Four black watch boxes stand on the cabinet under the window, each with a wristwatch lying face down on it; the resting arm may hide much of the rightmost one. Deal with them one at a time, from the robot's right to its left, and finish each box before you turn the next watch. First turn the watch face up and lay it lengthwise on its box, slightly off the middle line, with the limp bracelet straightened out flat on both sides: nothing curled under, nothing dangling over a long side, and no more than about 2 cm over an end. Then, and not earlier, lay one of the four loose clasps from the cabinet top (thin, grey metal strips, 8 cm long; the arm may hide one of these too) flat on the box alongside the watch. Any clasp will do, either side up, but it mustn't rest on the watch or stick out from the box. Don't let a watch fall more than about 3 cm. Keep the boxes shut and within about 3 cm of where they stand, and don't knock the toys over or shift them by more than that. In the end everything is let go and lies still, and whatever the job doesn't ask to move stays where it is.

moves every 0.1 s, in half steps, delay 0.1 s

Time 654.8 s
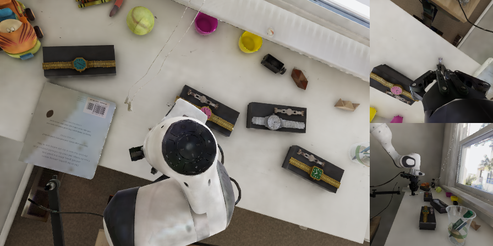C577 R521676250500600499403500477013e550557148

R498506504500502500488
R498506504500502500488
R498506504
R498506504
R498506504
R498506504
R493480511500492500490
R487452520500482500490
R478432533500466500490
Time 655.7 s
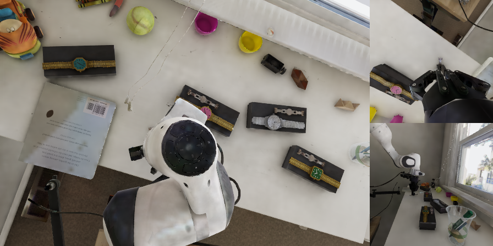C577 R520676251500600500403500477012e550557148

R473416543499454498490
R471414547496448498490
R468420551494444499490
R465436557493442497490
R462450564493442497490
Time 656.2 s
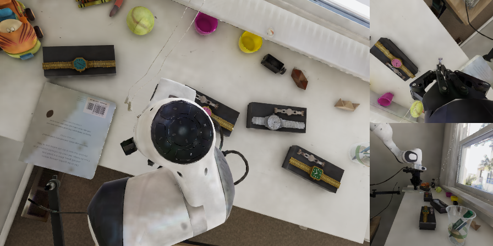C577 R515664258499600503412500453012e549557149

R459466571493442497490
R458476576493442497490
R456484580492442495490
R455488583492442495490
R455488585494442494490
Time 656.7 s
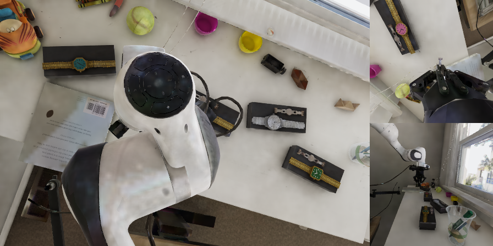C577 R507660270498600503432501426012e546559160

R455488585494440494490
R456488587494440494490
R457488586496440493490
R458492588496442493490
R460494589496442493490
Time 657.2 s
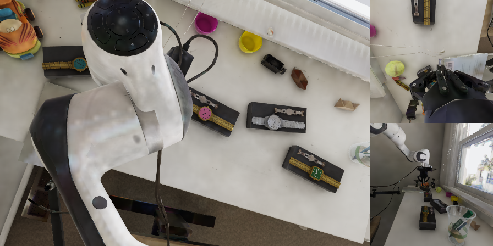C577 R497660284497600502461500408012e541564174

R461496588497442492490
R462500590497442492490
R477498569496456490490
R480498562496460490490
R484498557497462492490
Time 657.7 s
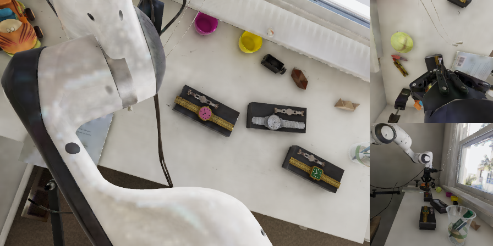C577 R489662297496600501490500401012e537572187

R486496553499464491490
R492494543499470491490
R500502531497480492490
R506506517497486492490
R511508510497490492490
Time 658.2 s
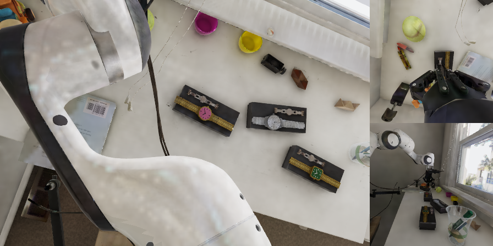C577 R485664304496600500505501400012e534577194

R510508505499492491490
R509506504499492491490
R509502504500492493490
R507504503500494493490
R507504503502494492490
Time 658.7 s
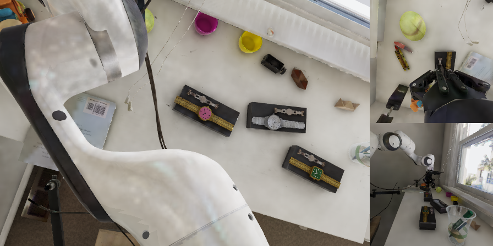C577 R484667303497600499506499400012e534579196

R508502505502494492490
R510498505503494493490
R510496505503494493490
R510496505503494493490
R510496505503494493490
R510496505503494493490
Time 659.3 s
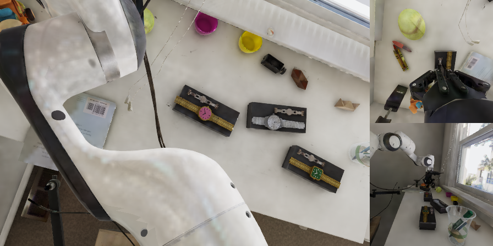C577 R484668303497600499506499400012e534579196

R508496505501496494490
R505496504
R504496502
R504496502
R504496502
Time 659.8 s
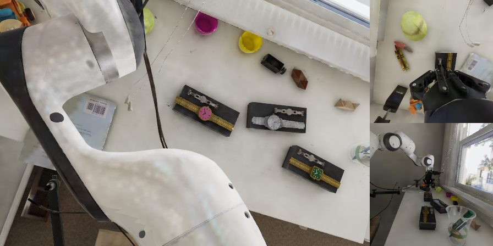C577 R485668304500600500508500400012e533579196

R503496501
hold
hold
hold
hold
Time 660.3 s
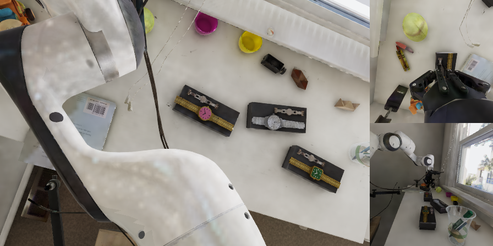C577 R485667304500600500509500400012e533579196

hold
hold
hold
R497504499
R496506498
R496504498500500500514
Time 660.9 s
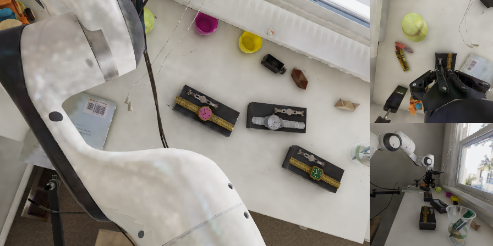C577 R485667304500600499509499400012e533579196

R496504498500500500510
R497502499501500502510
hold
hold
hold
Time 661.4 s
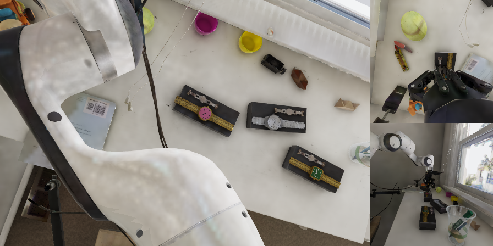C577 R485668303500600499509499400022e533579196

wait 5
R499460498
R501422497
R511394472
R521380444
R531400414497500499538
R536424397496500500538
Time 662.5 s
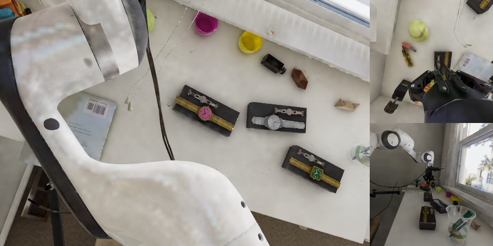C577 R486656303500600502508502400023e534576192

R538454391494500499536
R541468384493500500526
R539472386494498502516
R536472392496498500506
R528478416
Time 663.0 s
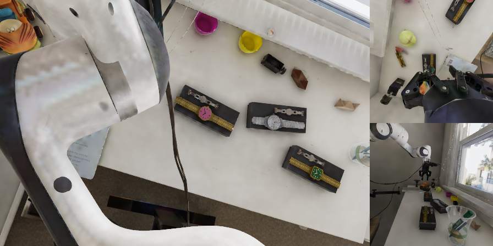C577 R492647289501600500508500400061e539567180

R522480427
R517484437
R516486443
R513486449
R510486456
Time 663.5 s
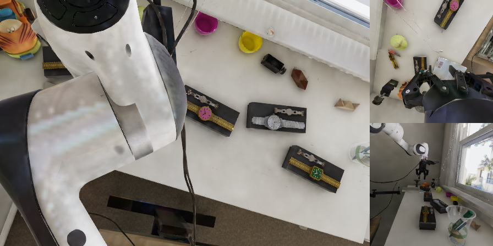C577 R496644279502600499508499400060e542562170

R508486460
R506486465
R505488466
R506488468
R503490472
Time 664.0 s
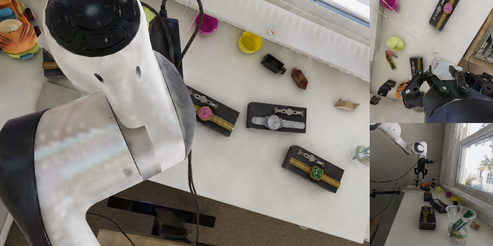C577 R498643274502600499508499400060e543560166

R502490477
R498492482
R498492485
R497494488
R497494488
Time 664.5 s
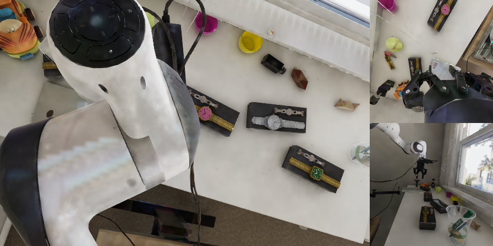C577 R498642272502600499508499400060e544560163

R498494489
R499494491
R500496496
hold
hold
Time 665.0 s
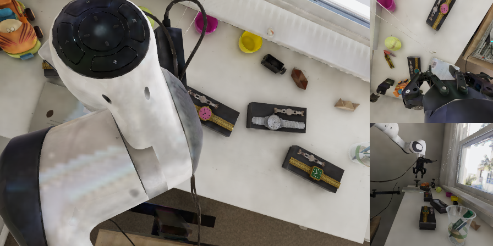C577 R498641271500600500509500400060e544559161

hold
hold
hold
hold
hold
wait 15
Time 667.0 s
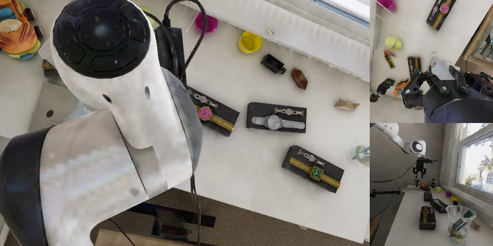C577 R498642271500600500509500400060e544559162

hold
hold
hold
hold
hold
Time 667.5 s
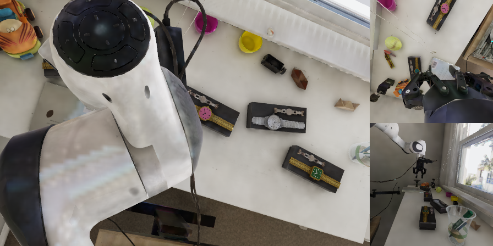C577 R498642271500600500509500400060e544559162

hold
hold
hold
hold
hold
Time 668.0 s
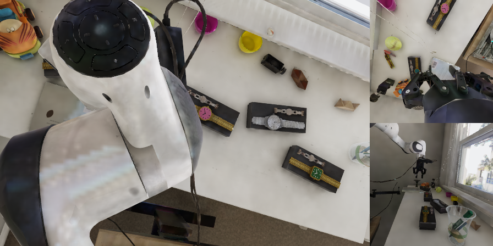C577 R498642271500600500509500400060e544559162

done
